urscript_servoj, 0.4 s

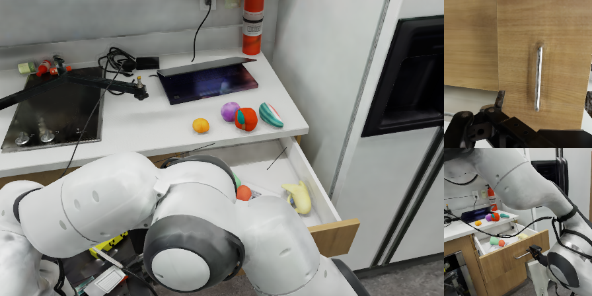R joints -23 57 -16 -97 71 84 -69, 522 -107 104, 21 94 -26, 6 25 97, 88. Camera 174 -439 960, 32 67 -67, 90 -43 0
servoj([-0.4068, 1.0017, -0.2814, -1.7003, 1.2474, 1.4673, -1.2103])
rq_move(1)

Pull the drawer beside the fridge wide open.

halt
